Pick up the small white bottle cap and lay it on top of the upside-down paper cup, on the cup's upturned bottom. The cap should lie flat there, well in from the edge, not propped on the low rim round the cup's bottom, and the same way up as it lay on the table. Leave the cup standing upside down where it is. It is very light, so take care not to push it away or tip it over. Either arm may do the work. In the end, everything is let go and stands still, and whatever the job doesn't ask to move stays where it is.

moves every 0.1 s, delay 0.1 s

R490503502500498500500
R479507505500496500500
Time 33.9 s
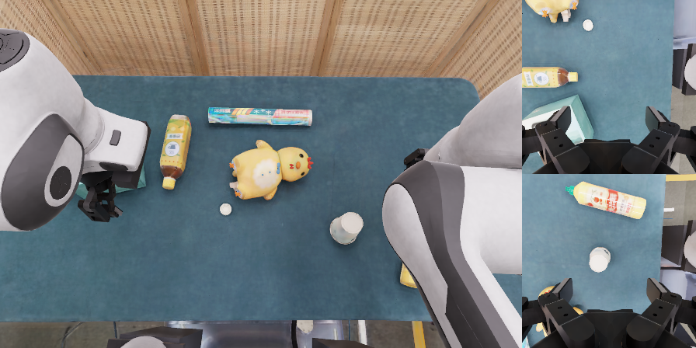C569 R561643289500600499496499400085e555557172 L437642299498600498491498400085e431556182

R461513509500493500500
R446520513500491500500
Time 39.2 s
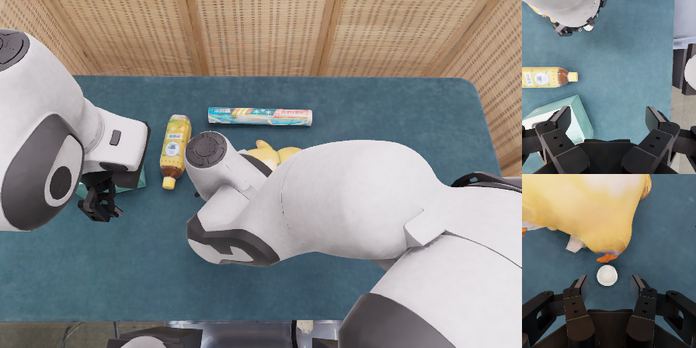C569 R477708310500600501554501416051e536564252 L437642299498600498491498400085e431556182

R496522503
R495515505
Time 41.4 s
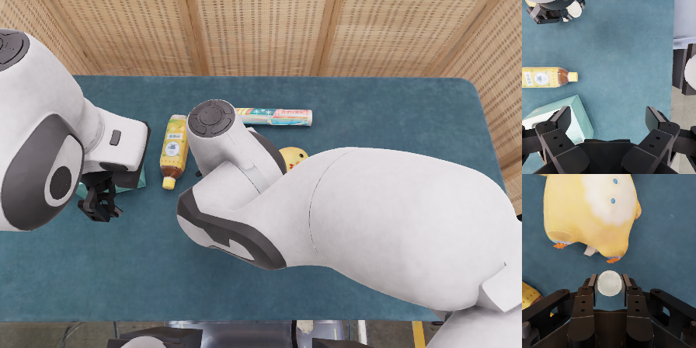C569 R486686313499600501553502415027e544555237 L437642299498600498491498400085e431556182

R606491461
R602496463
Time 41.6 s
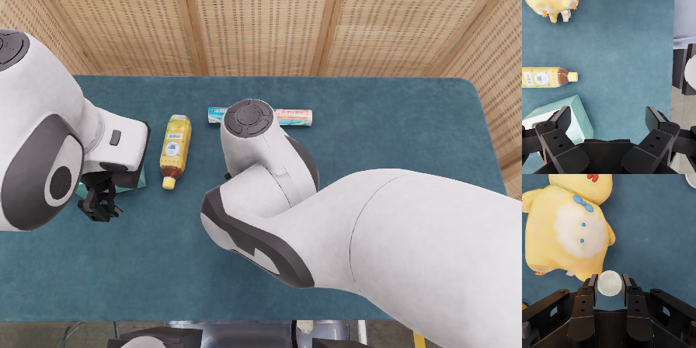C569 R502685310501600500553499415027e547552229 L437642299498600498491498400085e431556182

R598497465
R596498467
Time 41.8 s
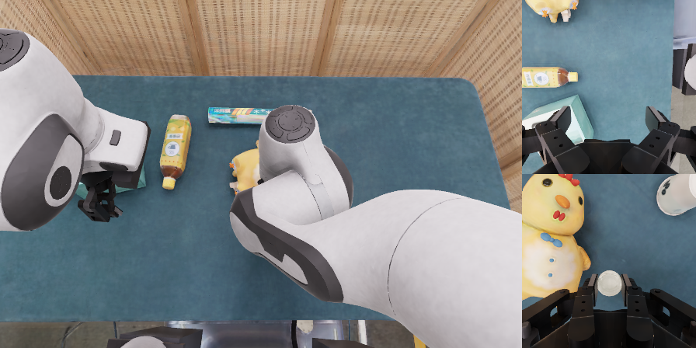C569 R516686307502600499553498415027e550550222 L437642299498600498491498400085e431556182

R587497468
R579497470
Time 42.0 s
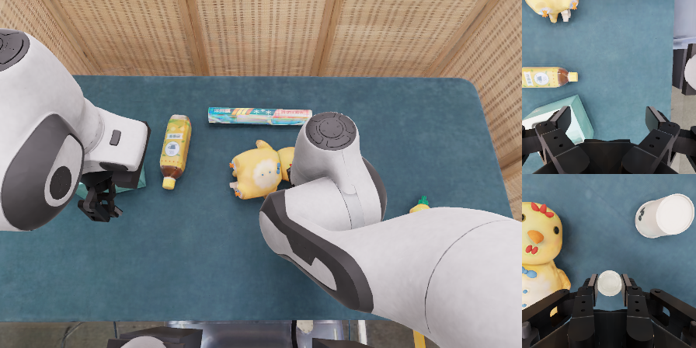C569 R531686304502600499553498415027e552549218 L437642299498600498491498400085e431556182

R564497472
R552497475
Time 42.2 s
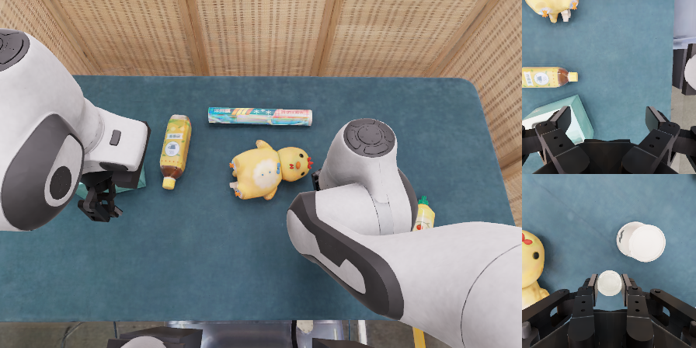C569 R542687302502600499552498415027e554549214 L437642299498600498491498400085e431556182

R537497479
R527497481
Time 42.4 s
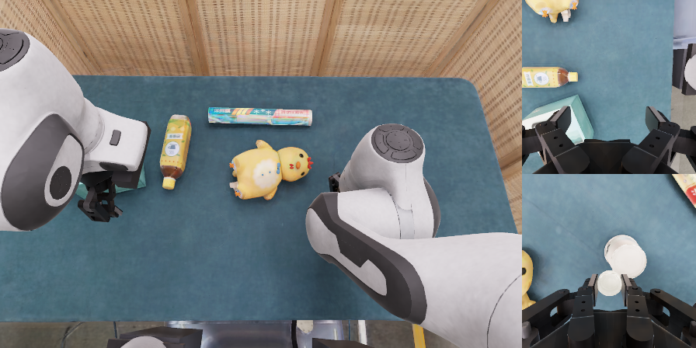C569 R548687300501600499552498415027e555549212 L437642299498600498491498400085e431556182

R516497484
R509497485
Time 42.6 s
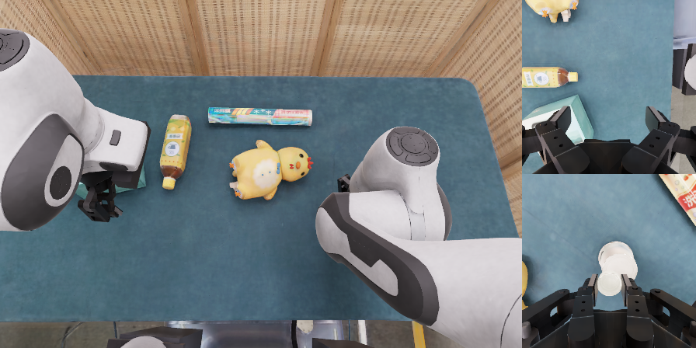C569 R551687300501600499552499415027e556549211 L437642299498600498491498400085e431556182

R505497486
R504497487
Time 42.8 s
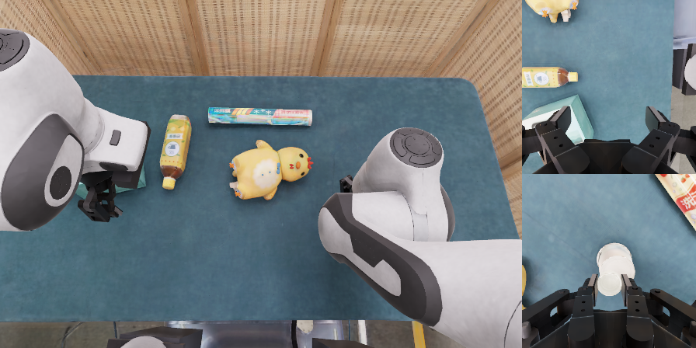C569 R551687300501600499552499415027e556549211 L437642299498600498491498400085e431556182

R504496487
R504496487
R504496489
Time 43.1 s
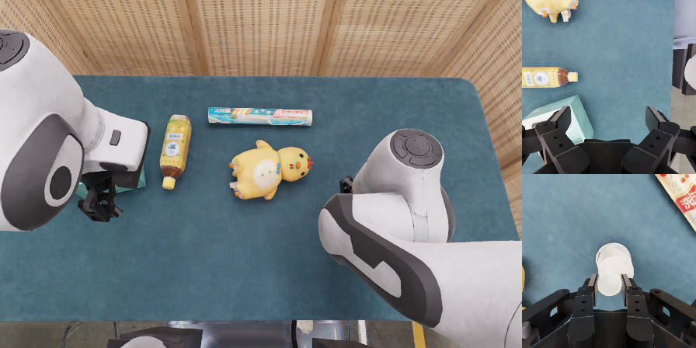C569 R552687298501600499553498415027e556549210 L437642299498600498491498400085e431556182

R502496492
R500496496
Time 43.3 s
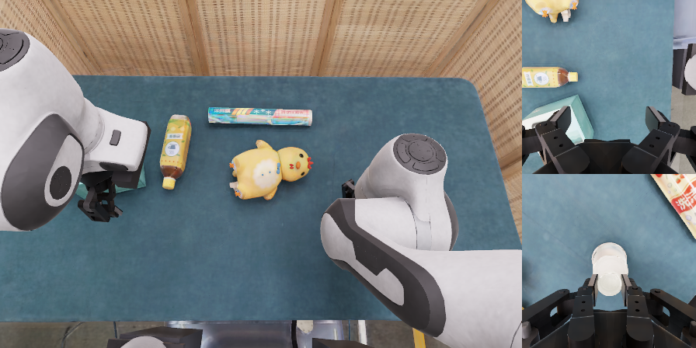C569 R553687297501600499554499416027e556549208 L437642299498600498491498400085e431556182

R498498499
R498499501
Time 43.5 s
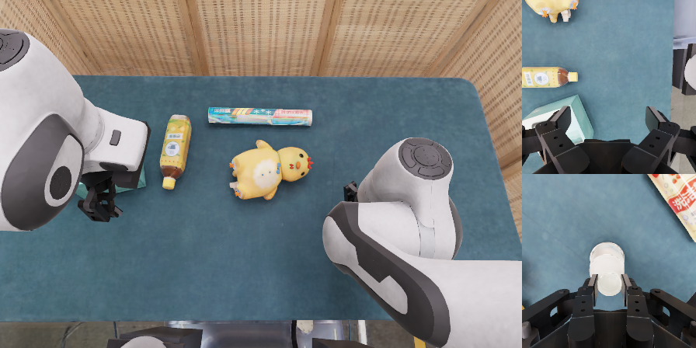C569 R553686296500600501554500416027e556549206 L437642299498600498491498400085e431556182

R498501502
R499502502
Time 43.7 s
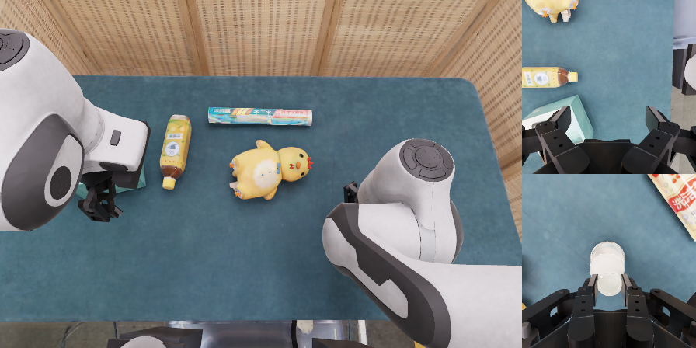C569 R552685296500600501554501416027e556549205 L437642299498600498491498400085e431556182

R499502502
R499502502
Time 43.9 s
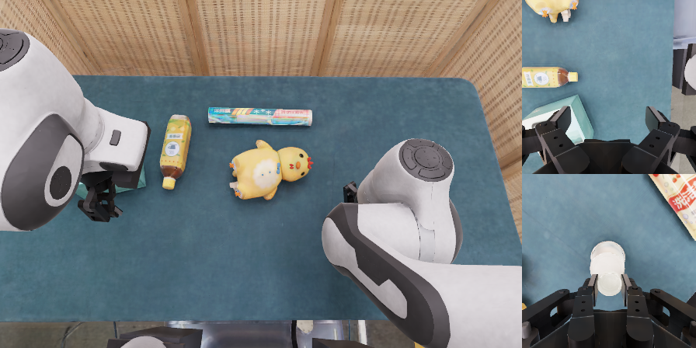C569 R552685296500600501554500416027e555549205 L437642299498600498491498400085e431556182

R499502502
R500502502
R500502502
R500502502
R500502502
R499502502
R499502502
R499502502
R500502502
hold
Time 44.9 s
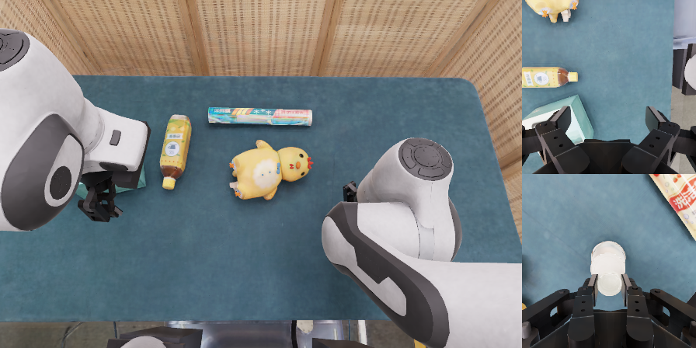C569 R552686296500600500554500416027e555549206 L437642299498600498491498400085e431556182

hold
hold
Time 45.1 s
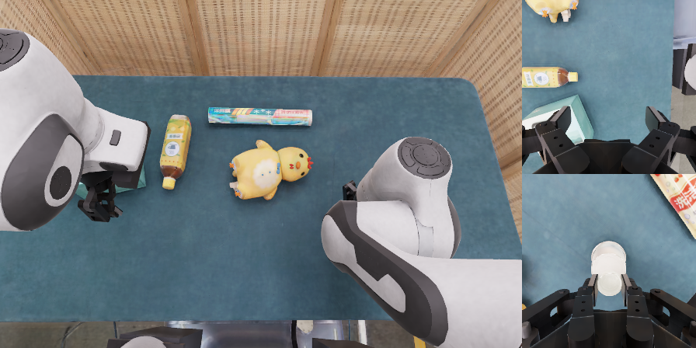C569 R552686296500600500554500416027e555549207 L437642299498600498491498400085e431556182

hold
hold
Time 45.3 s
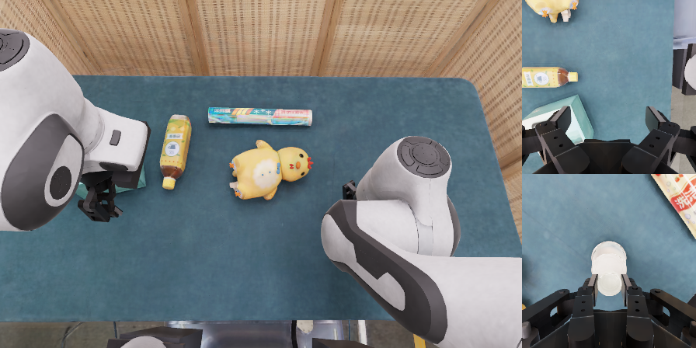C569 R552686297500600500554500416027e555549207 L437642299498600498491498400085e431556182

hold
R501505501
R502510502
R503514503
R503516502
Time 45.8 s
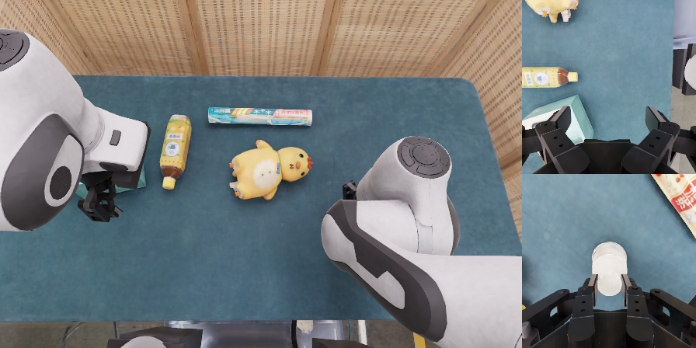C569 R552687297500600500553500415027e556549209 L437642299498600498491498400085e431556182

R503513501
R502511501
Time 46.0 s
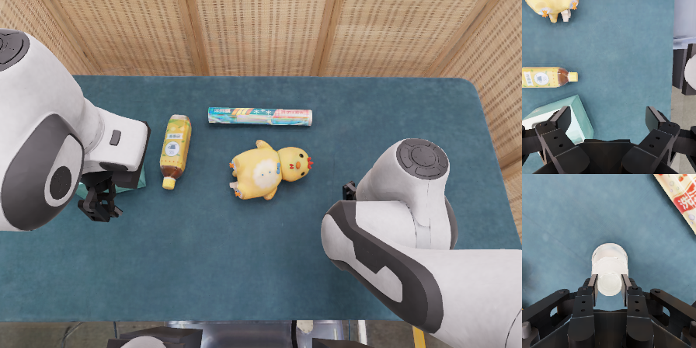C569 R553690297500600500553500415027e556549211 L437642299498600498491498400085e431556182

R502510501
R501510502
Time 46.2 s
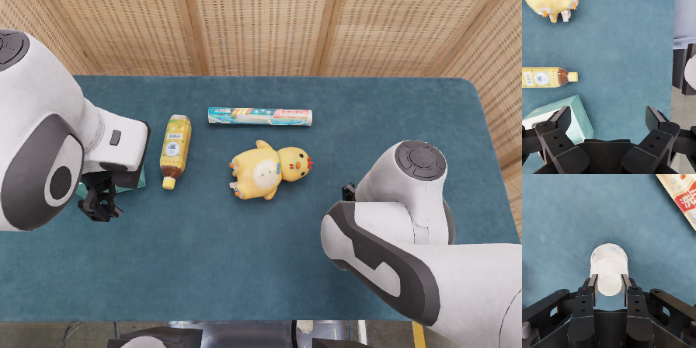C569 R553691297500600500553500415027e556549213 L437642299498600498491498400085e431556182

R501510501
R501509501
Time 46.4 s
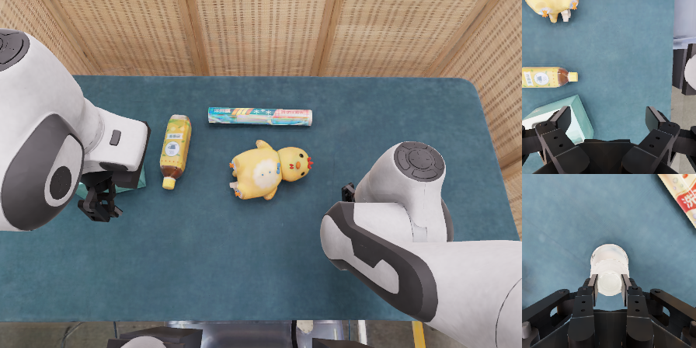C569 R553692297500600500553500415027e556549214 L437642299498600498491498400085e431556182

R502506501
R502503501
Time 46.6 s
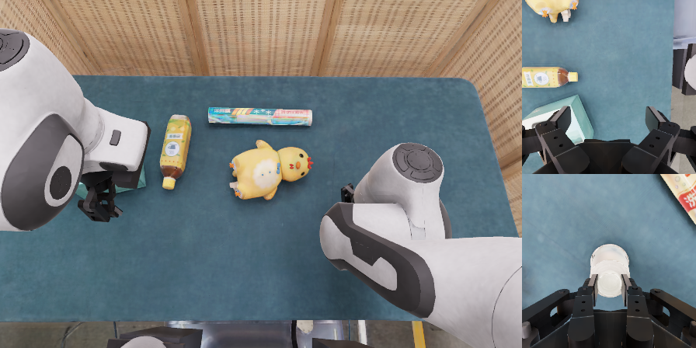C569 R553693297500600500553500415027e556549216 L437642299498600498491498400085e431556182

R502501501
hold
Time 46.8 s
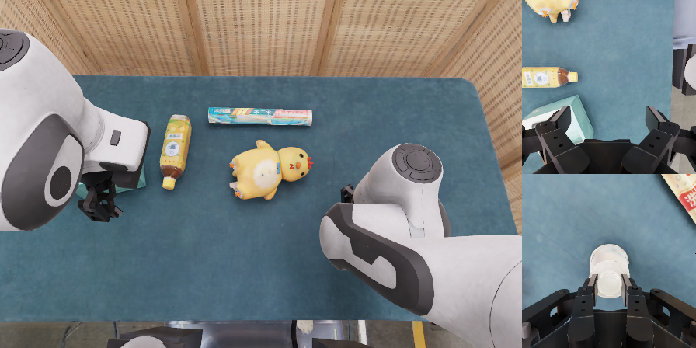C569 R553694297500600499553500415027e556549216 L437642299498600498491498400085e431556182

hold
hold
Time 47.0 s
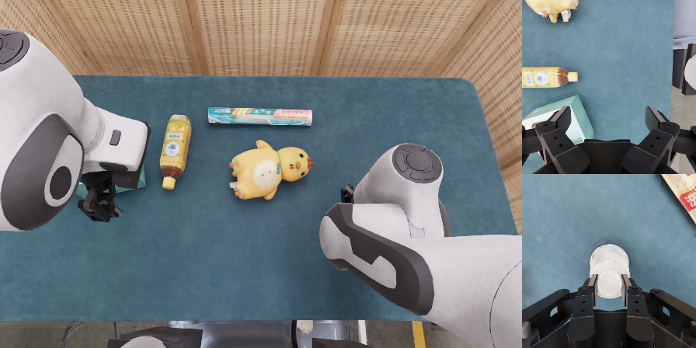C569 R553693297500600500553500415027e556549216 L437642299498600498491498400085e431556182

hold
hold
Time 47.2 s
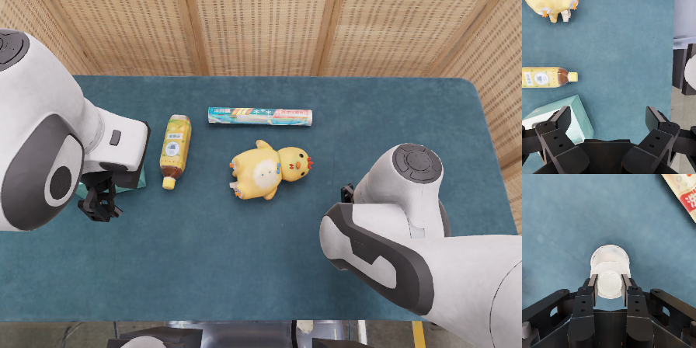C569 R553693297500600500553500415027e556549216 L437642299498600498491498400085e431556182

hold
R501501499500499500515
